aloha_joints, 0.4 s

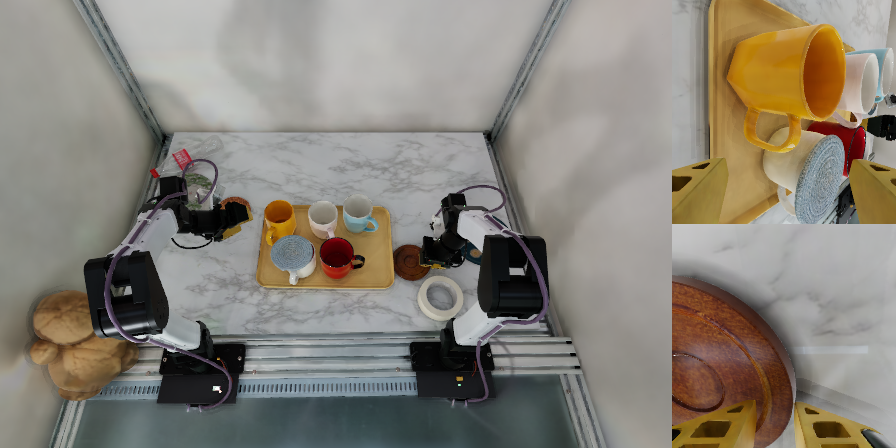R joints -1 90 48 -48 -11 4, 244 -281 18, 1 18 -98, -11 -98 -18, 19. L joints 10 85 53 -38 50 -12, 314 218 129, 33 -73 -60, 3 -63 78, 61. Camera -189 -13 951, 52 -1 -85, -1 -100 0
[0.172, 1.480, 0.923, -0.659, 0.870, -0.201, 0.66, -0.015, 1.574, 0.843, -0.836, -0.184, 0.070, 0.20]

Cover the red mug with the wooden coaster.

[0.033, 1.720, 1.241, -0.798, 0.207, -0.035, 0.64, -0.011, 1.562, 0.869, -0.871, -0.180, 0.082, 0.08]
